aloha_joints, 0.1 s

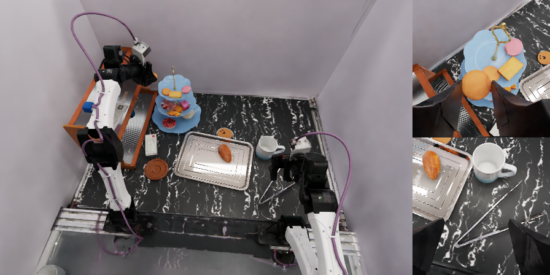R joints 3 33 41 -41 -9 -5, 215 -271 207, 83 18 -53, 22 -98 0, 91. L joints 8 114 119 -36 38 23, 540 280 312, 74 -54 -40, -59 -80 -3, 42. Camera -198 8 973, 56 2 -83, 7 -100 2
[0.131, 1.990, 2.071, -0.635, 0.670, 0.399, 0.47, 0.050, 0.570, 0.711, -0.714, -0.153, -0.086, 1.00]

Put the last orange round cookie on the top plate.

[0.102, 2.170, 2.210, -0.601, 0.676, 0.382, 0.41, 0.050, 0.570, 0.711, -0.714, -0.153, -0.086, 1.00]
